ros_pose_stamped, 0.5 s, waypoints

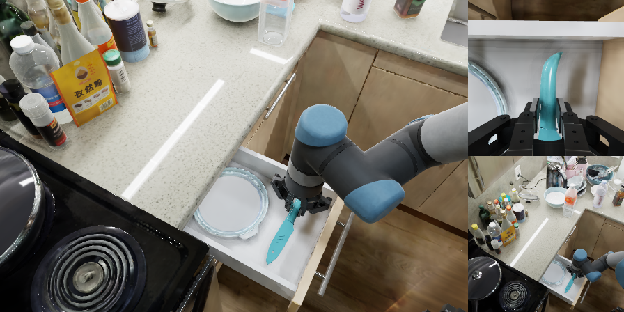R 493 122 -64, 0 0 -100, -89 -45 0, 19. Camera 277 438 651, 47 -32 -82, -57 -82 0
pose: {position: {x: 0.4934, y: 0.1217, z: -0.0637}, orientation: {x: -0.852, y: 0.524, z: 0.002, w: 0.000}}
gripper: {position: 0.0190}

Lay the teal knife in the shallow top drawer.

pose: {position: {x: 0.4930, y: 0.1227, z: -0.0961}, orientation: {x: -0.852, y: 0.523, z: 0.002, w: 0.000}}
gripper: {position: 0.0002}
